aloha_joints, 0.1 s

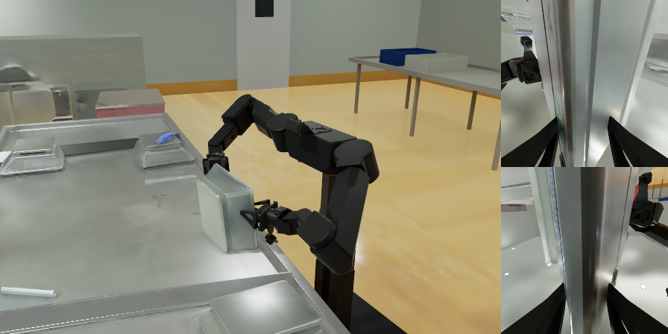R joints -66 96 95 -116 118 -39 28, 382 -270 208, 43 90 -4, -90 43 8, 40. L joints 67 -39 -117 138 -114 -40 -21, 384 -17 163, 43 -90 0, 90 42 -12, 50. Torso joints 120. Base. Camera 1078 1248 843, -46 -82 -34, -87 49 0
[1.167, -0.682, -2.041, 2.411, -1.996, -0.701, -0.375, 0.50, -1.151, 1.675, 1.656, -2.032, 2.058, -0.678, 0.495, 0.40, 0.120, 0.000, 0.000, 0.000]

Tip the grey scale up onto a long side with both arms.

[1.167, -0.691, -2.037, 2.400, -1.997, -0.694, -0.378, 0.89, -1.151, 1.675, 1.658, -2.030, 2.067, -0.693, 0.500, 0.80, 0.120, 0.000, 0.000, 0.001]
